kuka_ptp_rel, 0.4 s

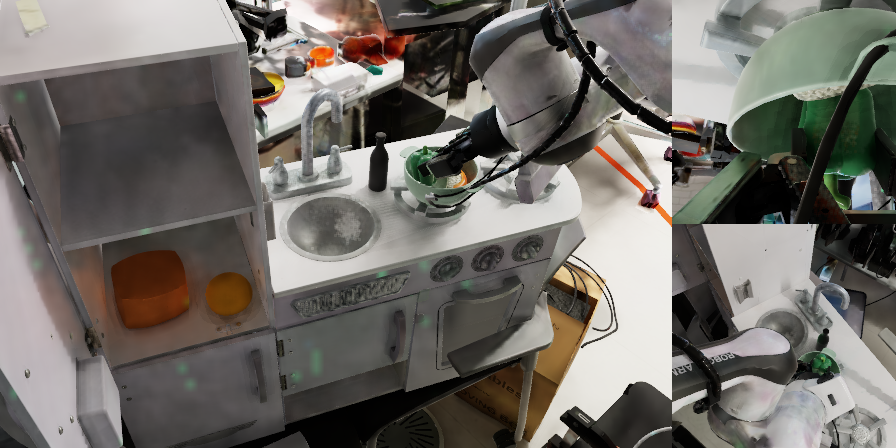R joints -10 32 -6 -102 75 155 -96, 747 -182 164, 67 20 -71, -29 96 0, 42. Camera 213 417 737, 59 -45 -67, -60 -80 0

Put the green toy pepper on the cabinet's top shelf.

PTP_REL {A1 2.53, A2 -4.42, A3 -2.16, A4 -2.18, A5 -6.50, A6 0.06, A7 8.50}
GRIP(1.8)
